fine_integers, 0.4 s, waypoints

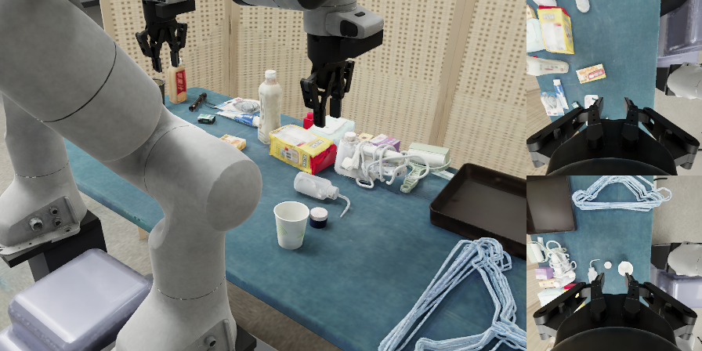R 354 -241 305, 5 -4 -100, -100 -1 -5, 42. L 349 245 298, 4 3 -100, -100 3 -4, 42. Camera -321 -693 653, 63 58 -52, 68 -74 1
35420,-24108,30459,-22265,21964,-998,4197,34901,24460,29812,-21587,22164,-170,4198

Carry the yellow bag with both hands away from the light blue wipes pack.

40004,-20194,26001,-21700,22017,-1005,0,39033,21352,25474,-21380,22202,-1055,34
